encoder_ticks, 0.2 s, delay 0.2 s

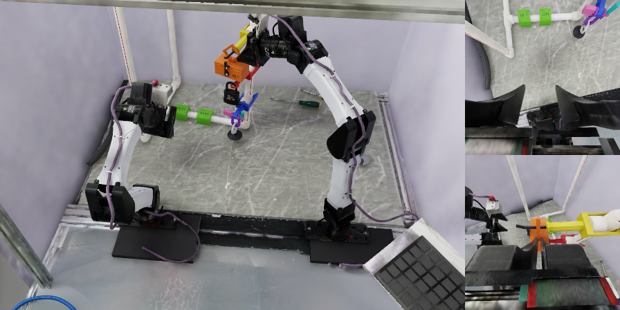R joints 37 98 122 -41 -27 -8, 323 30 442, 40 88 -26, 91 -42 -1, 7. L joints -2 44 58 -59 7 8, 201 277 232, 70 -16 -69, -23 -97 -1, 69. Camera -740 -45 1165, 67 7 -74, 9 -100 -1
2469,3160,3432,1577,1737,1961,7,2026,2550,2711,1376,2133,2135,69

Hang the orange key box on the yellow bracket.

2462,3166,3442,1568,1733,1959,0,2026,2550,2711,1376,2133,2135,69
